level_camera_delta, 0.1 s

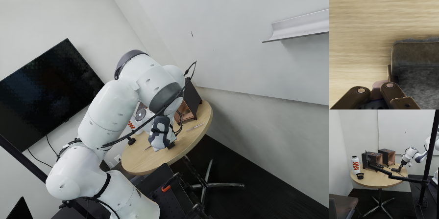R -321 558 954, -7 88 47, -99 0 -13, 43. Camera 579, -22 34 92, 84 54 0

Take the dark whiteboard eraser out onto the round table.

R500500500500500500459
